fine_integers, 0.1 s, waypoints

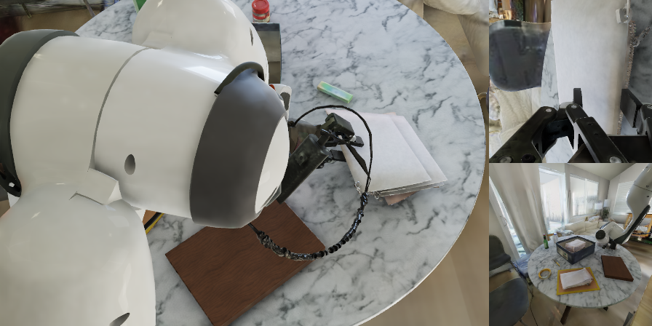R 540 -294 80, 21 -81 -54, -14 52 -84, 45. Camera -10 -192 869, 55 10 -83, 5 -99 -9
53968,-29423,8017,-3484,26372,-14351,4479

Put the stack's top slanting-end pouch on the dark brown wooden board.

53676,-29511,7598,-3529,26510,-14057,4494
